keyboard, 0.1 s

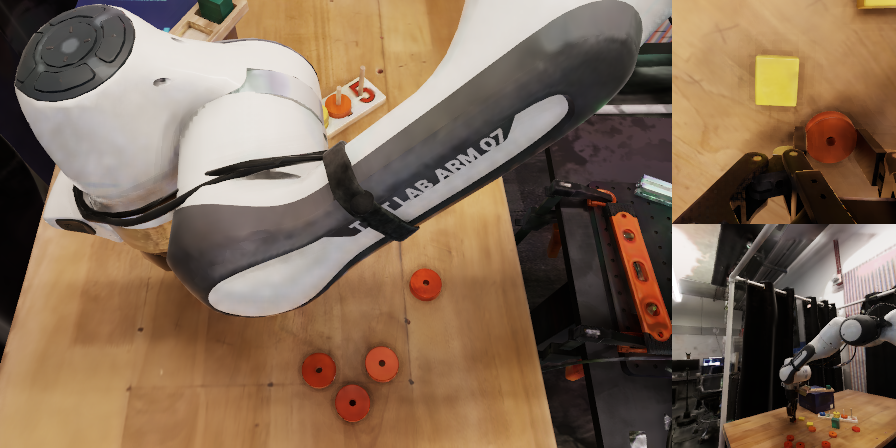R -144 534 199, 0 100 0, 63 0 -77, 35. Camera 552, 0 89 45, 100 0 0

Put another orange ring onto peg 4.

> d1 r9 w1 x35
